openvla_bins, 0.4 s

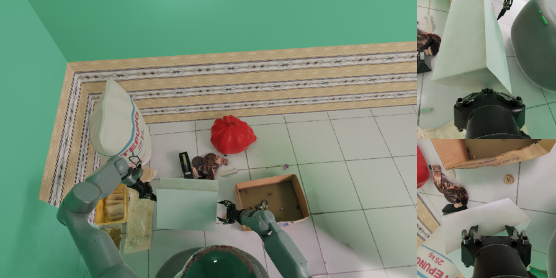R 49 356 1337, -59 5 80, -4 100 -9, 69. L -263 316 1359, 49 64 59, -5 69 -72, 0. Camera 1528, 0 -47 -88

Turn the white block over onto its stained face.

129 139 148 95 135 127 179 128 140 148 145 129 127 0
